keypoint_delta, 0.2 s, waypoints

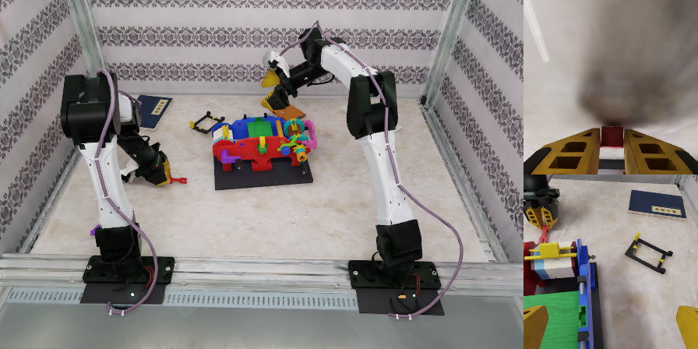R 10 634 1004, -85 52 3, 1 -3 100, 88. L -266 803 835, 47 88 3, -7 0 100, 13. Camera 820, 0 69 73, 100 0 0

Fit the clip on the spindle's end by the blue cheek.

R500500500500500504500500495 L500489500499500489497500515
